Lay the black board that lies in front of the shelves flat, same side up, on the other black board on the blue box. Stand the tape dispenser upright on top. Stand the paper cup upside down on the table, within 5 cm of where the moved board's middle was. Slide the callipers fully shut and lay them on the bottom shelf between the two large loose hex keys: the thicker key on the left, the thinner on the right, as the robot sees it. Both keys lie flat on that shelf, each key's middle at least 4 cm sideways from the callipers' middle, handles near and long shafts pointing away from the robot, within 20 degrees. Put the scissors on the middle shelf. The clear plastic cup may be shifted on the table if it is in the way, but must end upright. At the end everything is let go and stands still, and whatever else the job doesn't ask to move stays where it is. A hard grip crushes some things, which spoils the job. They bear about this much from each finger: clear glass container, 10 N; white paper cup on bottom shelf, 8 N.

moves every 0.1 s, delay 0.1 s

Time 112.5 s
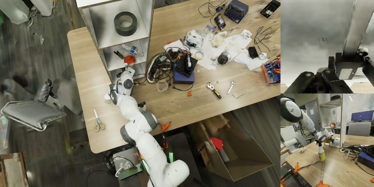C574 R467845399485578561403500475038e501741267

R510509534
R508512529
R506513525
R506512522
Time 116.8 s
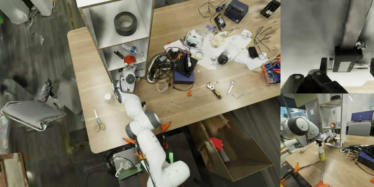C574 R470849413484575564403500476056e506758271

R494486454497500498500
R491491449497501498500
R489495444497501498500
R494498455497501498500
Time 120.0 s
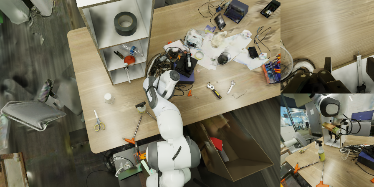C574 R523801344469595508405470492046e536681235

R522507462504492499500
R525512457505491498500
R520509466504494498500
R520510465505493498500
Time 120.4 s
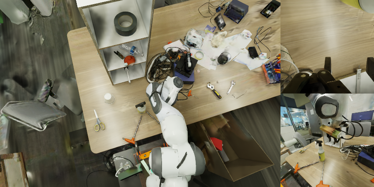C574 R528804334470595508406471483047e539678229

R520512464506491498500
R522515459507489497500
R519511468506493498500
R518512467506493499500
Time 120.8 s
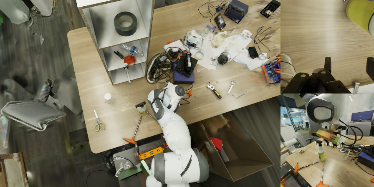C574 R533809324472596509408476471047e541676224

R518512465507492499500
R520515460508491499500
R517511469507494499500
R517511468507494499500
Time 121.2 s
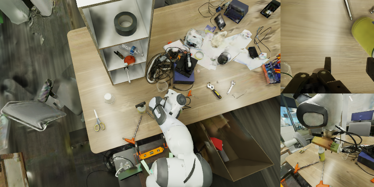C574 R537814314474596512411480459047e543675219

R517512466508492499500
R520515462508491499500
R517511470506494500500
R517511469507494500500
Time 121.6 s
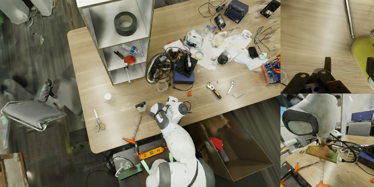C574 R541819304474595515416485448047e545674215

R517512468508492499500
R519515463509491498500
R515511471506494499500
R513510473506494499500
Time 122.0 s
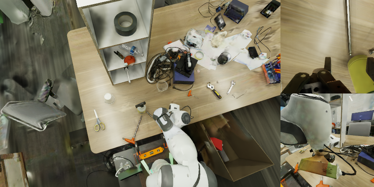C574 R545823295474595518421491439047e546673212

R511508477506495499500
R511508478506495499500
R511508479505496499500
R510506483505497499500
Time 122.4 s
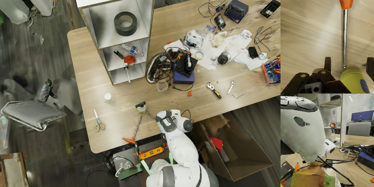C574 R548827287474594521427495432047e547673211

R508504488504499500500
R507502491503499500500
R506502492503500500500
R506502493503500500500
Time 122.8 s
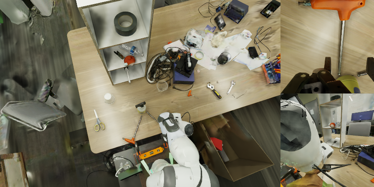C574 R550829283474594522430497428047e548673211

R506502492503501500500
R507502492503501499500
R507501494503501499500
R506500496
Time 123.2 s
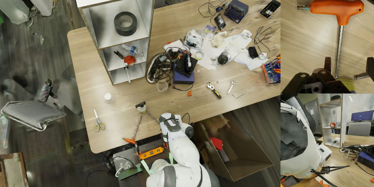C574 R550830281474594523432499427047e548673211

R505499499
R504499500501503501500
R504498500501503501500
R504498500501503501500
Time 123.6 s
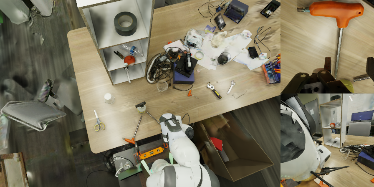C574 R551830280474594523433500426047e548673211

R503498501501503501500
hold
hold
hold
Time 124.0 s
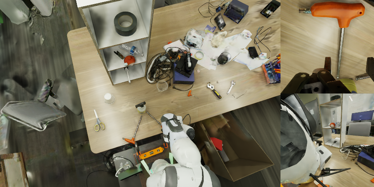C574 R552830280474593525431499428047e549673210

hold
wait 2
R498508501
R495515503
R492527506
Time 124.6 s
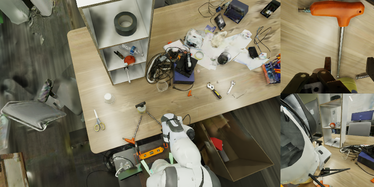C574 R551830280473593526430500428047e548673211

R491538511499499499500
R490546515
R490552517
R492552516498498499500
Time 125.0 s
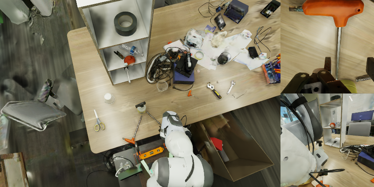C574 R547836281473592528429501429047e543676221

R494550515
R496545513
R497540511
R497534510
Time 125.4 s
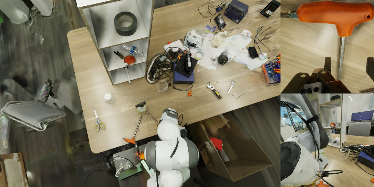C574 R545847283474593527430501429047e534682236

R497530509
R497523508e480521525
R497517507e484516519
R498512506
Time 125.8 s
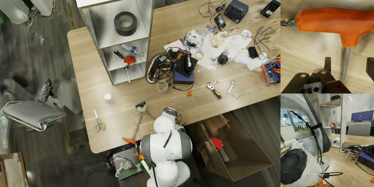C574 R545853284475593526430501428047e529687243

R498510506
R499508506500500502460
R499507506500501502460
R500507504500500502460
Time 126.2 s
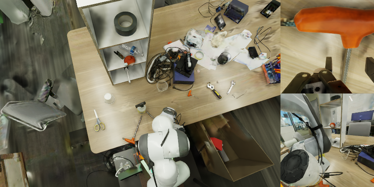C574 R545854285474593526431501428040e527689245

R500506502499500501465
R500504501499500501474
R500502500499501501483
R499500500500501501492
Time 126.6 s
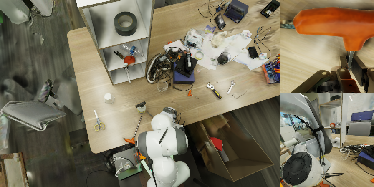C574 R545856285473593526431501427009e526690247

R499500500500501501492
R499500500500501501492
hold
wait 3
R503493498
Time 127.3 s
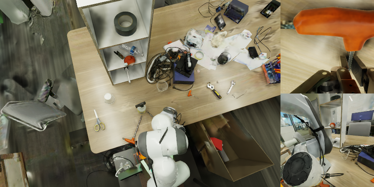C574 R545856285473593526431500428009e527690247

R506487497
R513475495
R519464493
R524453492
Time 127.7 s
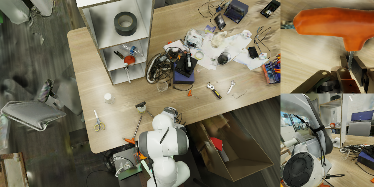C574 R547855285473593525430499428009e528689246

R525446491
R520450491
R514455491
R506468492
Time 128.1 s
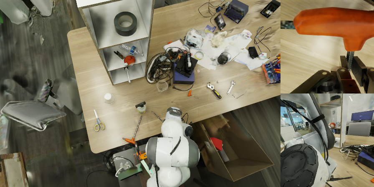C574 R555845284473593524430499428009e536682237

R501478493
R498485494
R499489495
R500491496
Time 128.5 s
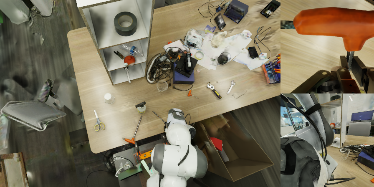C574 R556840283472592526430499429009e541679230

R499492498
R498493500
R498495500
R498498500
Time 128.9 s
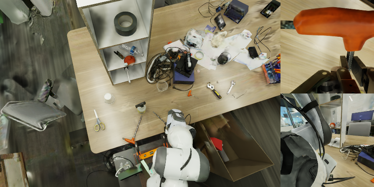C574 R556838282473593526430500428009e542677227

hold
hold
R501502500
R502502500
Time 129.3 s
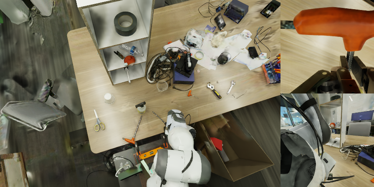C574 R555838282472592527431500428009e543677225

R502502500
R502502500
R502502500
R501502500
R501502501
R501502501
R501502501
hold
R501501502
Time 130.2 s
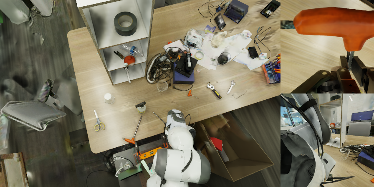C574 R556838282473593526430500428009e543677226

R500500503
R500500502
hold
hold
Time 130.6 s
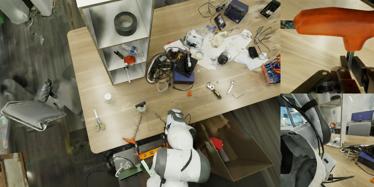C574 R556838282473593526431500428009e542677226

hold
R496497509499499500492
R493494518
R489490530498498499492
R486487538497497498492
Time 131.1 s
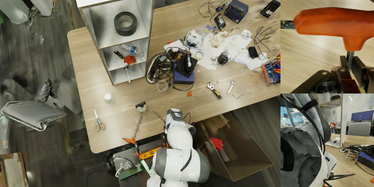C574 R555837285473593526431500428009e542677226

R485487540497497498492
R486487542497497497492
R487488542497498497492
R488488542496498497492
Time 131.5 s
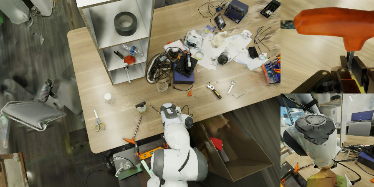C574 R551833297473594522434499425009e540677227

R491492531497499498492
R490493532497498499492
R488492533496498500492
R487490539496497500492
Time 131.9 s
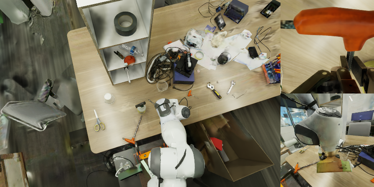C574 R548829308475595520435499424009e537678229

R489492531497498500492
R489492533497498500492
R489492534496498499492
R488489539495497499492
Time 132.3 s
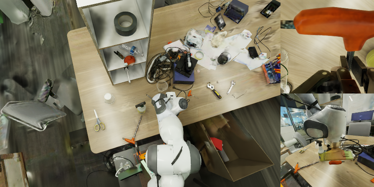C574 R544826319476595517437498423009e535680232

R491492532496498500492
R491492534496498500492
R491492535496498499492
R489489540495497499492
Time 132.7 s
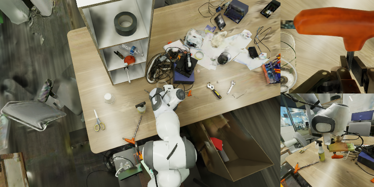C574 R540822329476596514438496421009e531682236

R491492532496498499492
R489493534496499499492
R487494536497499499492e492515521
R484493541497500499492e492518523
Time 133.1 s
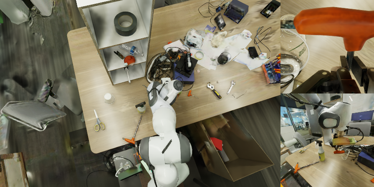C574 R537819340477597512439495421009e528686241

R487495532497500500492
R485498533497502500492
R483501534498503501492
R478502539499504501492
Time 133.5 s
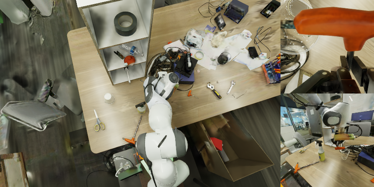C574 R532817350479597511438495421009e525690245

R482502531499503501492
R478506531500506502492
R475509531501509503492
R469510534502511504492
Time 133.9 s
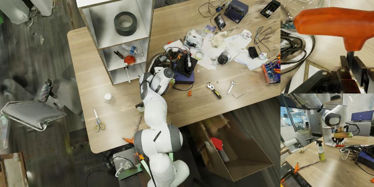C574 R525818358480597512435496424009e521694250

R476508529502509503492
R474512529504511503492
R471515529506513503492
R466518530507515503492
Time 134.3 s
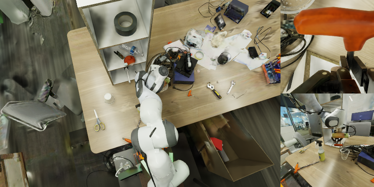C574 R517821365479596516428496431009e518699254

R474514523506512502492
R473516521506513502492
R472518521507515503492
R471518521508516503492
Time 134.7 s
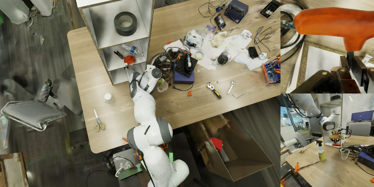C574 R508826371480595523420498440009e513704256

R468521521508517503492
R466523522509518503492
R469522521508517503492
R468523522508518503492
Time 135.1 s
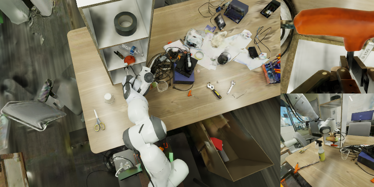C574 R498833375482593533411500454009e507710257

R468523523509519503492
R470521523509518502492
R476521531509517502492
R481520540508516502492e485549513
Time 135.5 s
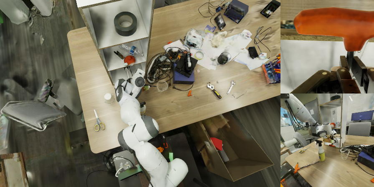C574 R487840379487590542405500470009e500719258

R489517544508514502492e489549514
R502513550506510501492
R511509550505506500492
R515505547503503500492
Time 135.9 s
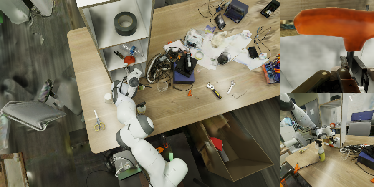C574 R483845388491587548402500482009e496731261

R513504538
R510507532
R507508527
R504510522
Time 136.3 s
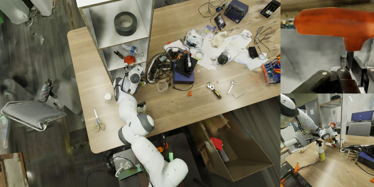C574 R487846398493586550401501484009e497739264

R503510519
R503507515
R503506514
R504506513
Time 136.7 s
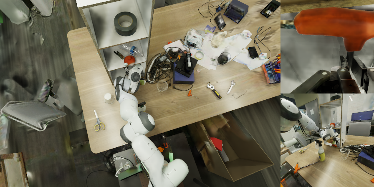C574 R487849401493586550401501484009e499744266

R504506513
R505507513
R506508511
R506507509
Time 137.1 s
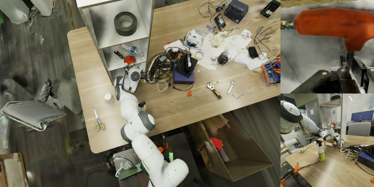C574 R486850403492586551401501484009e500747267

R506506507
R506506505
R506506505
R506505504
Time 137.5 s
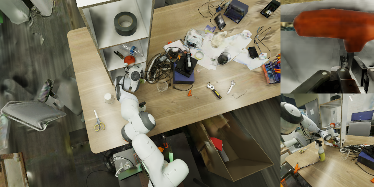C574 R486850404492586551401501484009e500748268

R506505504
R505504503
R503503501
hold
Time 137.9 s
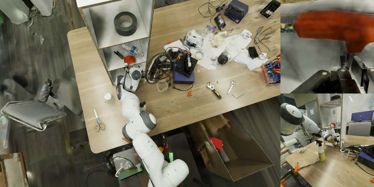C574 R487851405492586550401500484009e501750269

hold
hold
hold
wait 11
R500500499500500500524
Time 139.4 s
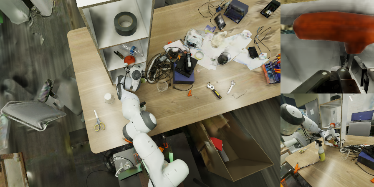C574 R488852406492586550401500484009e502750269

R500500499500500500524
R500499499500500500523
R501497501501500500514
R502495502501500500506
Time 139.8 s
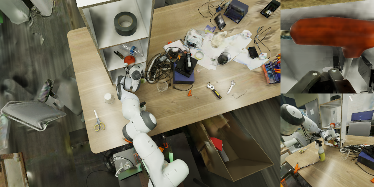C574 R487853405492587549401500484029e502750269

R502495502
R502495502
R502495502
R502495502
R502496501
R502498501
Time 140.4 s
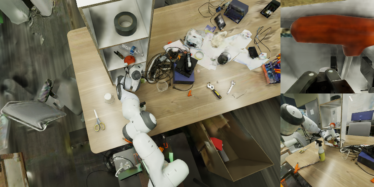C574 R487852405492586550401500484033e502750269

R501499500
R501492496
R501484492
R494480479
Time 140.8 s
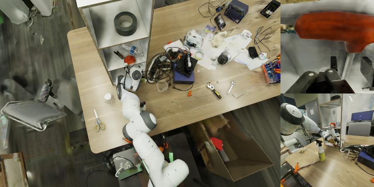C574 R488851405492586550401500484033e501748268

R486478466
R482482463
R478488456
R478492452498501501500
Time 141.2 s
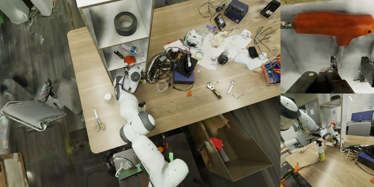C574 R485845400492586551401501483033e498740265

R478494450497501501500
R485496462
R487490463496503501509
R489484462494505501509
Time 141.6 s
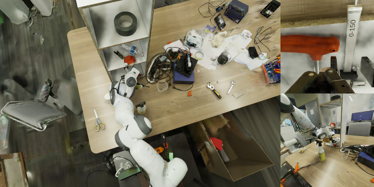C574 R478844388492587549401500483033e493731259

R488479459492507502507
R491483467493507502500
R489477459489509502500
R488470451484511502500
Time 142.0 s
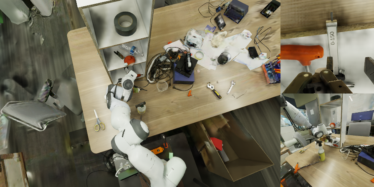C574 R474839379493589546401499487042e489724252

R486462443481514502500
R483455437480515503500
R483455433480516503500e505451458
R485456431480516503500
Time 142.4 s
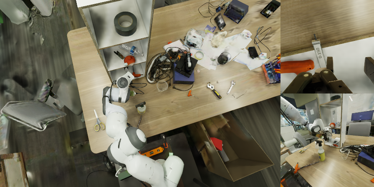C574 R469829364495595531400496498042e486714241

R491464435483515502500
R496470441486514502500
R498476445489513501500
R500484461492509500500
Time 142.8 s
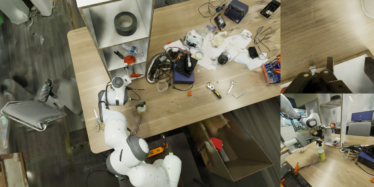C574 R464819346496598517401494511042e488703231

R502487461494509500500
R504489460495509499500
R505488454496510499500
R502489464497508499500
